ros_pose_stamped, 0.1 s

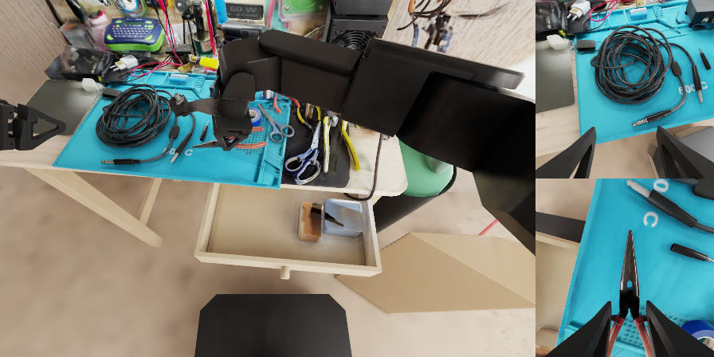R 549 112 60, -6 25 -97, 98 20 -1, 34. L 519 421 146, 64 -20 -74, -30 -95 -1, 59. Base. Camera 220 24 464, 50 0 -87, 0 -100 0
right_pose: {position: {x: 0.5493, y: 0.1123, z: 0.0605}, orientation: {x: -0.626, y: -0.769, z: -0.080, w: 0.104}}
right_gripper: {position: 0.0344}
left_pose: {position: {x: 0.5190, y: 0.4214, z: 0.1464}, orientation: {x: 0.921, y: -0.143, z: 0.358, w: 0.053}}
left_gripper: {position: 0.0594}
base: {forward: 0.0000, left: 0.0000, turn_left: 0.000}

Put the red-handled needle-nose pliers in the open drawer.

right_pose: {position: {x: 0.5478, y: 0.1103, z: 0.0628}, orientation: {x: -0.629, y: -0.767, z: -0.081, w: 0.098}}
right_gripper: {position: 0.0000}
left_pose: {position: {x: 0.5190, y: 0.4214, z: 0.1465}, orientation: {x: 0.921, y: -0.144, z: 0.358, w: 0.053}}
left_gripper: {position: 0.0597}
